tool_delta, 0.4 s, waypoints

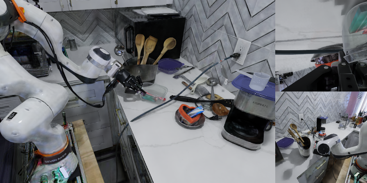R 28 510 717, 77 52 -37, 54 -21 82, 7. Camera 574, 0 57 82, 100 1 0

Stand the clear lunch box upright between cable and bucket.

R497499499501500501494
